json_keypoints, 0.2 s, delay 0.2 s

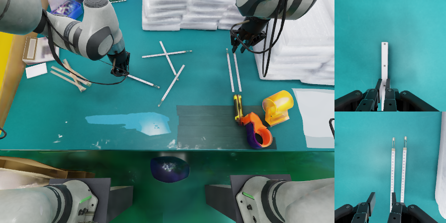R 570 -312 138, 0 5 -100, -1 -100 -5, 32. L 542 192 22, 1 0 -100, 91 -41 1, 10. Camera 67 -1 704, 37 -1 -93, -2 -100 0
{"right": {"points": [569.9, -317.5, 257.5, 570.1, -285.6, 138.9, 569.4, -337.9, 136.4]}, "left": {"points": [540.7, 191.3, 141.9, 555.4, 185.5, 22.0, 528.1, 197.8, 21.8]}}

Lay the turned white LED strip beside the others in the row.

{"right": {"points": [538.4, -282.9, 294.0, 536.5, -203.2, 200.6, 543.6, -248.3, 176.3]}, "left": {"points": [517.9, 180.4, 218.1, 526.4, 148.3, 102.3, 506.8, 152.2, 101.5]}}
